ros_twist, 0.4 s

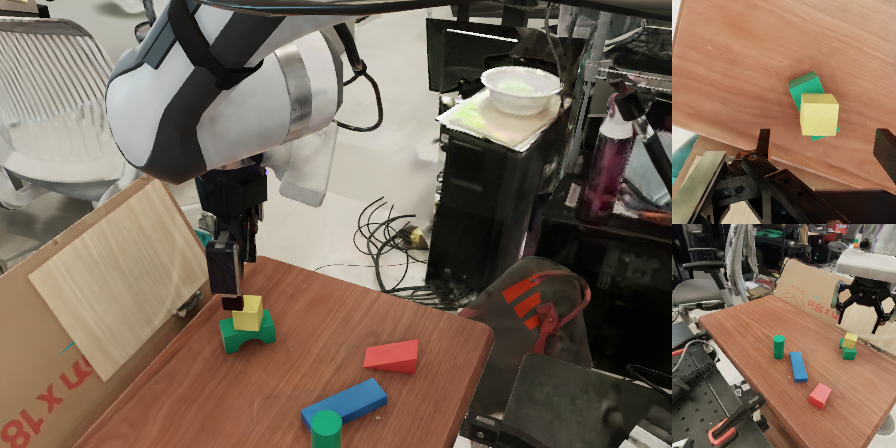R 642 -131 90, 1 -1 -100, -39 92 -1, 78. Camera 284 324 574, 38 -72 -58, -89 -46 0

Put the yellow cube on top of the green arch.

twist: {linear: {x: 0.002, y: 0.000, z: 0.045}, angular: {x: 0.01, y: -0.01, z: 0.00}}
gripper: {position: 0.088}
